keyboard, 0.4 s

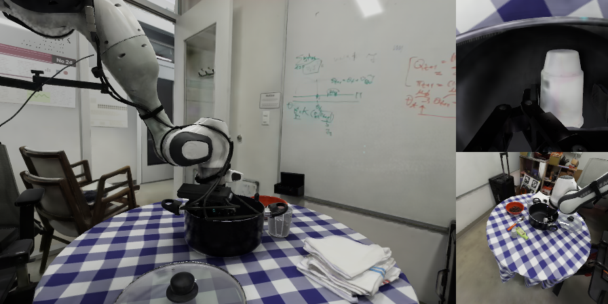R -38 316 621, 0 100 -1, -96 0 29, 56. Camera 338, 0 10 99, 100 -3 0

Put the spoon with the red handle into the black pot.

> s1
